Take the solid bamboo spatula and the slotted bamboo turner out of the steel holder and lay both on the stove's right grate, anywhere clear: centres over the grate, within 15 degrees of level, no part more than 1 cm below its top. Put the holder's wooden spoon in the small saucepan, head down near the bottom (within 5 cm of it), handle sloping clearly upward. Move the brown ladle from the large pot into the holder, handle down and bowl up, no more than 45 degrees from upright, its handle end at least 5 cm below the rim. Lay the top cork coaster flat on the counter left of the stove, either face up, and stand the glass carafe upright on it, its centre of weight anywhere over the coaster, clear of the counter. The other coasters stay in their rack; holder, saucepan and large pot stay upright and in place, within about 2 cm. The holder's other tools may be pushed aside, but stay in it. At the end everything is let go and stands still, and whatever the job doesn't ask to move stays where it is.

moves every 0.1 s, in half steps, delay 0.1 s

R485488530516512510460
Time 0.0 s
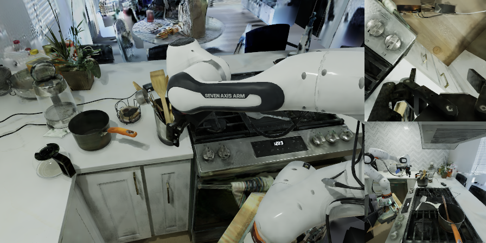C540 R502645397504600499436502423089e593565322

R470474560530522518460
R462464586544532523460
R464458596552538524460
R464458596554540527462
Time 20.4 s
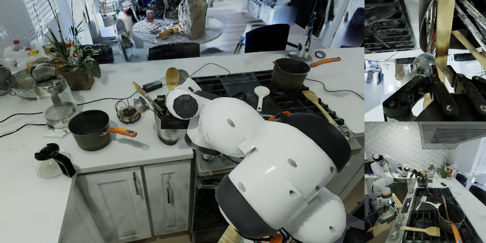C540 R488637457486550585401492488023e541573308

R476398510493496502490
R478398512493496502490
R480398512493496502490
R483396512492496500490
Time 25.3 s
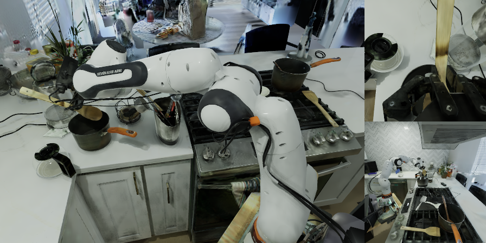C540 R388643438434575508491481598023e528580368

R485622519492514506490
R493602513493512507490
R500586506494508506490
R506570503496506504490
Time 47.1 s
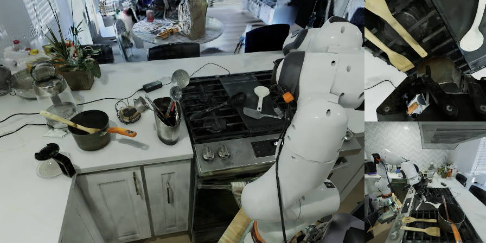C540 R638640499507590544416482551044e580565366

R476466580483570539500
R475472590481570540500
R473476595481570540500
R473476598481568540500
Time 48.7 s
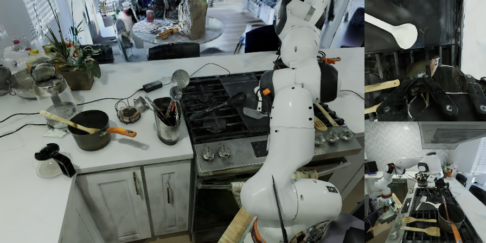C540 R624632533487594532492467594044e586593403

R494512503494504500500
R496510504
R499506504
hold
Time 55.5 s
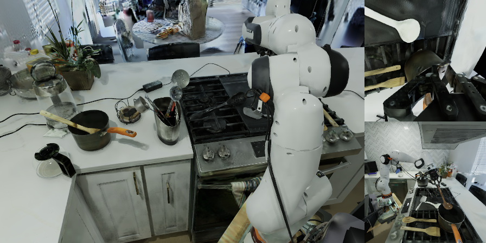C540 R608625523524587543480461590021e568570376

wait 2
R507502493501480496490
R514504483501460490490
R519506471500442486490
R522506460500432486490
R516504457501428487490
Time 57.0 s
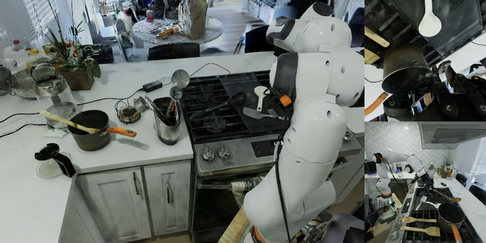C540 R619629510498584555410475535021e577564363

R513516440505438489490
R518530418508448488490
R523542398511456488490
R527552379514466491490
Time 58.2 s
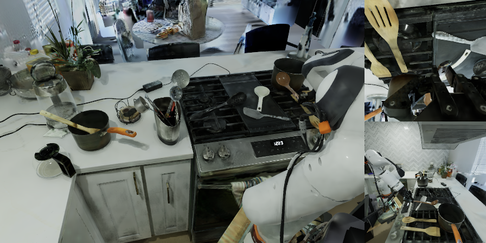C540 R635658463488579560401492490021e589562333

R537590491511488494490
R537582510508490494490
R542570520504494493490
R542552526504498490490
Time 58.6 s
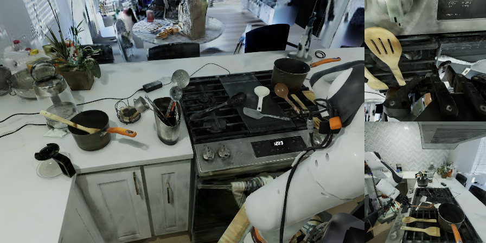C540 R637673459483577562402491484021e594563337

R543538530504498490490
R542526532504498490490
R539516532504498490490
R539500529504498487490
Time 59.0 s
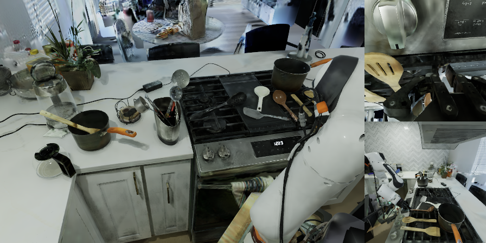C540 R638682460482576562402489484021e591563347

R537488527502498486490
R500500500500500500490
R500500500
hold
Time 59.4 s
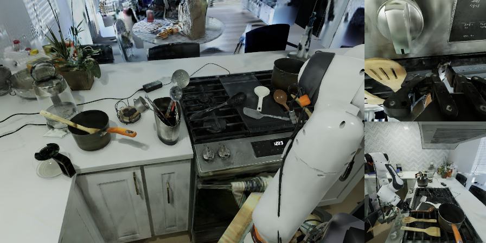C540 R639683460482577562402490484021e588563353

hold
R499496504
R500496506
R502496507
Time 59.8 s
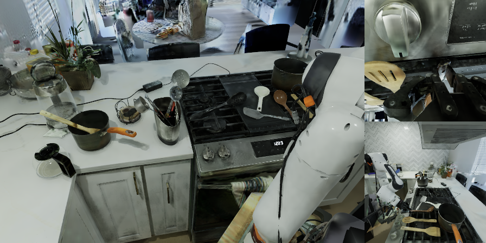C540 R639683459481576562402489484021e589563351

R502496507
R502496507
R502496507
R502496507
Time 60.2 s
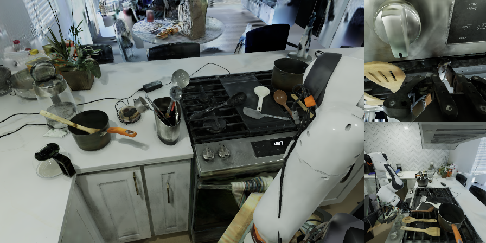C540 R639683459481576562402488484021e590563351

R502496507
R502494507500498497519
R502492504500498497519
R500482508498498496519
R500500500500500500512
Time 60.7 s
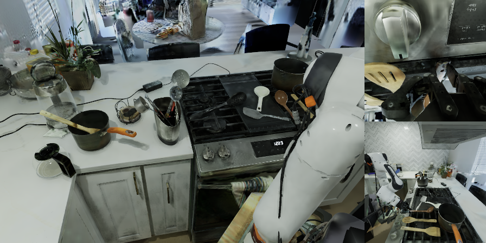C540 R638684459481577561402488484036e590563351

R500500500500500500500
hold
R497498506
R497494509
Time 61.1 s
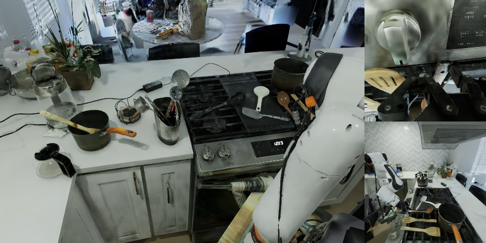C540 R639685457482578560402488485040e590563351

R497492509
R497492511
R497492511
R497492511
R497492511
R497492511
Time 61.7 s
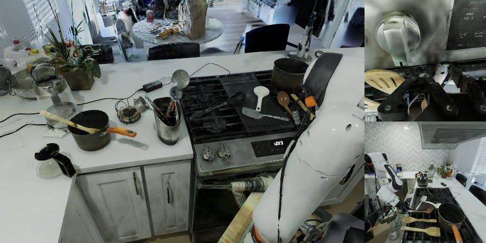C540 R639685457482578560402488486040e590563351

R499492510
R497492509
R497492509
R499494507
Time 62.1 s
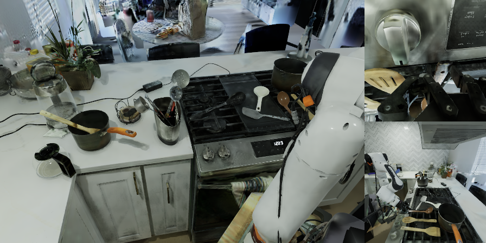C540 R639685458481577561402489485040e589563352

R497494506
R499498504
hold
hold
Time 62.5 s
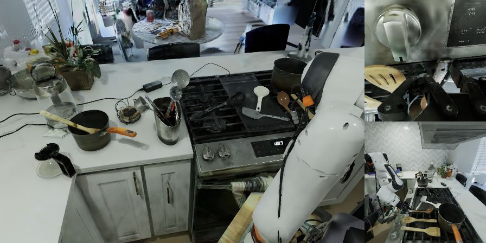C540 R639684459481577561402489484040e589563352

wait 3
R498498496502500504500
R500496494503502506500
R500492492504502510500
R500486489507502513500
R500480489510504518500
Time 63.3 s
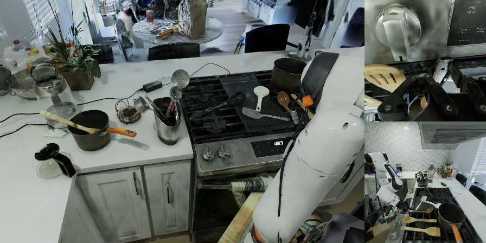C540 R638684459479576562402487484040e590563351

R508474486513506518500
R517464485507506513500
R521456487502506507500
R522452494492504500500
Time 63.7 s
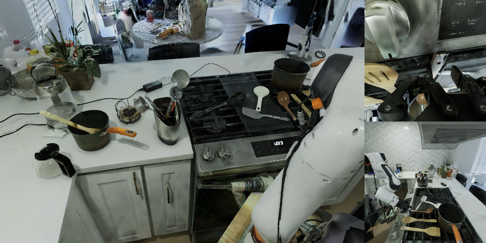C540 R635680459473571565404480482040e592563347

R521452501486504495500
R523454519473504488500
R523458533461504483500
R525464546450504477500
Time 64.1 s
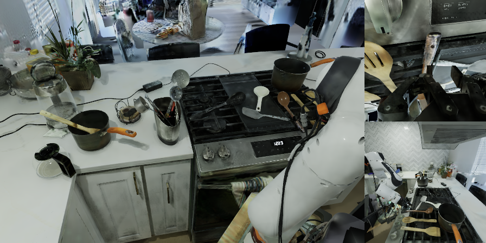C540 R633672463473577558404480481040e591563346

R530474553440504473500
R535488559433506466500
R543498563430508461500
R548504568428510456500
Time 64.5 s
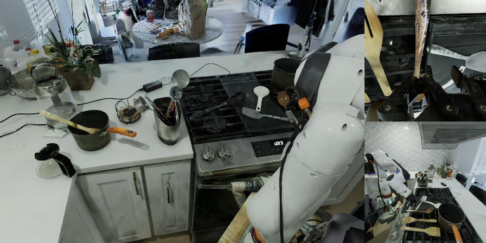C540 R628666473478591534403484482040e582564358

R551506574427510452500
R554510579428508454500
R557512582431506456500
R560524588436502466500
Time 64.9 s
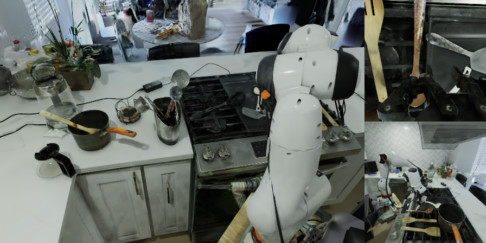C540 R625665484492600503402493483040e571574381

R563530588443500473500
R569530566457502478500
R570522545474504484500
R566510524487508488500
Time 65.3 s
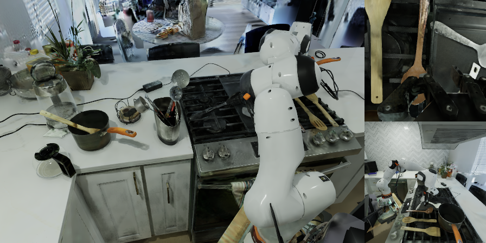C540 R626670494500598479402496479040e570590401

R555496511496510490500
R548490505500512492500
R544490500501512493500
R542494499500512494500
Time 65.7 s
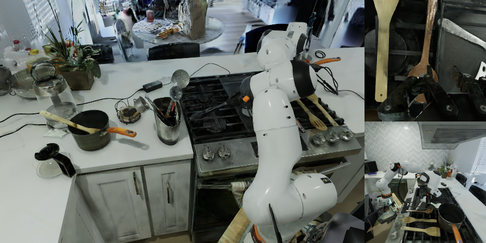C540 R628669496502597478402497479040e573595406

R540500496500510494500
R528504497498506496500
R516506498
R504504498
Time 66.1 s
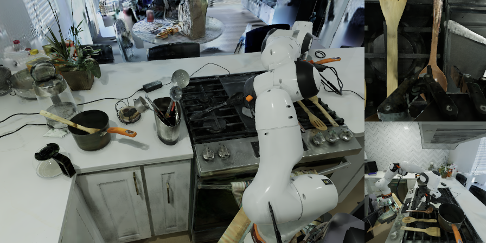C540 R633669496502597478401498484040e575596406

hold
hold
hold
hold
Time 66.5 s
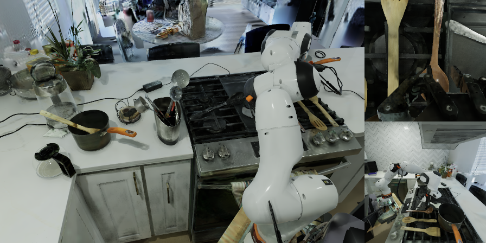C540 R633669496503597477401499483040e575596406

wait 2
R508508477500508500494
R516516454499516499494
R514536450499514499495
R509552456501510501500
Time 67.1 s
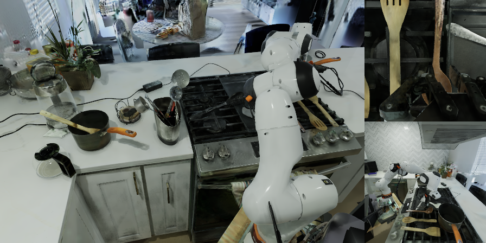C540 R635671493504597475401501488034e574596406

R499556466504506501500
R494554472
R492546476
R491536478
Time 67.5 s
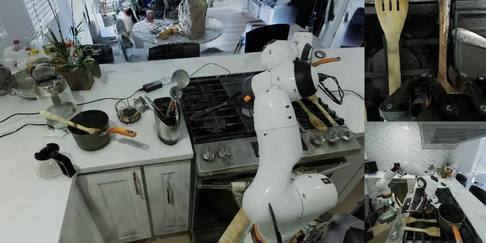C540 R636680489504597475401501489034e573595405

R491520483
R493508487
R493502490
R494502492
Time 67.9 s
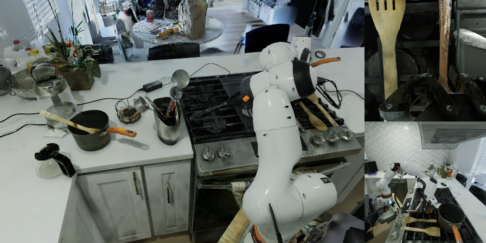C540 R636683488504597475401501490034e572594405

R494502492
R494502492
R494502492
R496502493
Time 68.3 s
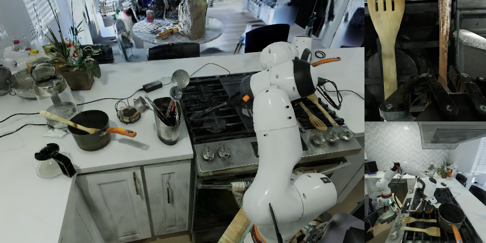C540 R635683488503597476400501490034e571593404

R497500497
hold
R499496504
R499498504
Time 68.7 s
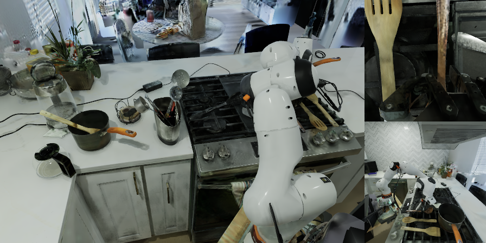C540 R635683487503597477400500491034e571592403

R502498504
hold
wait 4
R503500503500498500466
R503498503500498500466
